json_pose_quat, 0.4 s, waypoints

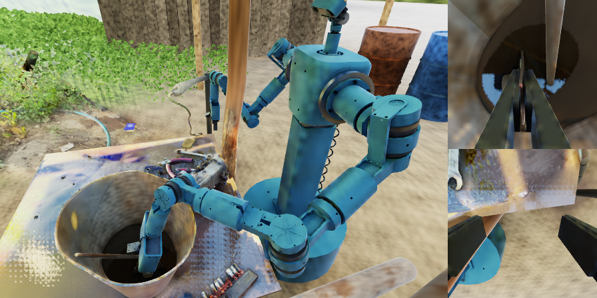R 384 -422 132, 1 -1 -100, 1 -100 1, 72. L 675 410 125, 35 -4 -94, 10 -99 8, 3. Camera 476 858 835, -9 -82 -56, -99 11 0
{"right": {"position": [0.384, -0.422, 0.132], "rotation": [0.006, 1.000, 0.004, 0.006], "gripper": 0.072}, "left": {"position": [0.675, 0.410, 0.125], "rotation": [0.031, 0.982, 0.058, 0.177], "gripper": 0.003}}

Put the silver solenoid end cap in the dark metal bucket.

{"left": {"rotation": [0.031, 0.982, 0.057, 0.176], "gripper": 0.015}}
